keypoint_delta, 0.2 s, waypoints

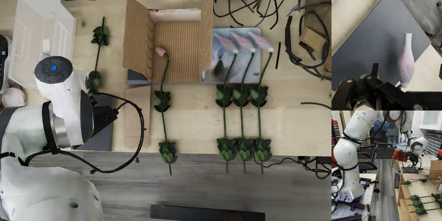R -388 791 56, -29 92 -25, -69 -38 -61, 88. Camera 865, -15 98 12, 99 15 0

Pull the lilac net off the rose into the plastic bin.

R491515505497498497505502501
